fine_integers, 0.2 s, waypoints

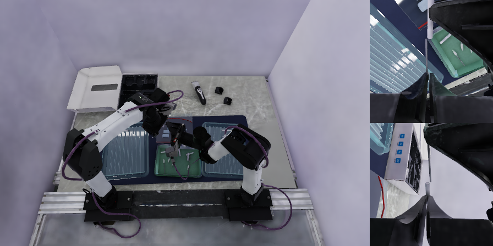R 308 51 143, 40 91 -7, 3 7 100, 4. L 258 107 155, 21 -14 -97, -57 -82 0, 4. Camera -177 2 965, 52 -3 -86, -2 -100 3
30771,5109,14341,4423,20710,19240,416,25762,10656,15478,29074,-9029,3711,390

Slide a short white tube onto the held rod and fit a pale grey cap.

31149,4920,14377,4738,20507,19050,0,25202,10869,15383,29102,-9048,3273,0
